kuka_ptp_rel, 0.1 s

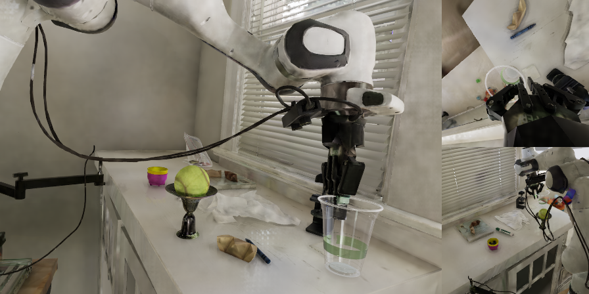R joints -7 27 -4 -84 -11 109 12, 663 -173 80, -7 -20 -98, 31 93 -21, 19. Camera 317 -591 241, 29 95 -13, 96 -28 9

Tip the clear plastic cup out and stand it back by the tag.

PTP_REL {A1 -0.20, A2 0.09, A3 0.25, A4 0.17, A5 -0.14, A6 -0.24, A7 0.14}
GRIP(24.0)
